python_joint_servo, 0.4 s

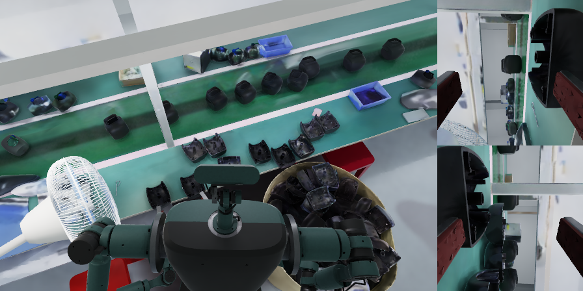R joints 107 -100 16 78 81 39 3, 252 93 96, 81 59 -6, 6 3 100, 62. L joints -58 -82 145 -97 135 81 -28, 182 286 94, 97 26 -5, -5 -3 -100, 62. Camera -103 18 1305, 46 0 -89, 2 -100 0
right.servo_j([1.859, -1.748, 0.276, 1.356, 1.418, 0.675, 0.054])
right.gripper.move(0.062)
left.servo_j([-1.017, -1.436, 2.525, -1.698, 2.362, 1.421, -0.489])
left.gripper.move(0.062)

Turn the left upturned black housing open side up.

finish()
